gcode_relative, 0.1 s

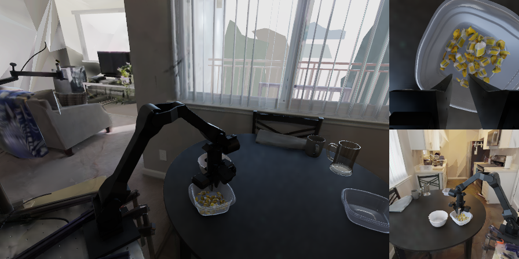R 401 -13 68, 5 2 -100, -99 -11 -5, 24. Camera -36 -511 617, 52 75 -41, 83 -56 0

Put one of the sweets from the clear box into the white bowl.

G91 G1 X2.7 Y-0.1 Z-2.2 A0.2 B-0.2 C-2.0 S23.9
